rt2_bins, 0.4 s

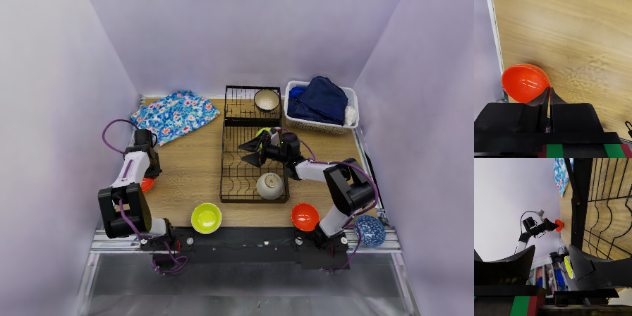R 317 3 157, 41 89 -18, -8 -16 -98, 76. L 257 386 63, 28 23 -93, 26 -95 -15, 5. Camera -162 36 949, 49 -1 -87, 0 -100 1

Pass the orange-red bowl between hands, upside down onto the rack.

0 130 128 128 129 129 126 23 115 89 166 66 120 123 255
